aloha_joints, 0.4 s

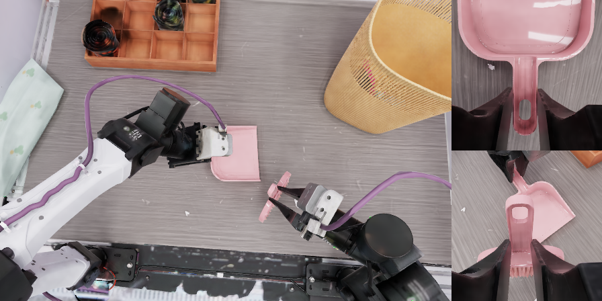R joints 34 38 29 -12 -25 -12, 185 -98 194, 46 83 -31, 88 -47 5, 22. L joints -31 96 62 -33 26 47, 276 77 68, 7 -56 -83, -99 -12 0, 25. Camera 161 -1 751, 18 1 -98, 7 -100 0
[-0.546, 1.670, 1.080, -0.582, 0.449, 0.816, 0.29, 0.589, 0.662, 0.513, -0.202, -0.440, -0.207, 0.25]

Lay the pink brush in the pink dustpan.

[-0.552, 1.691, 1.017, -0.501, 0.470, 0.843, 0.00, 0.648, 0.931, 0.707, -0.312, -0.437, -0.378, 0.00]
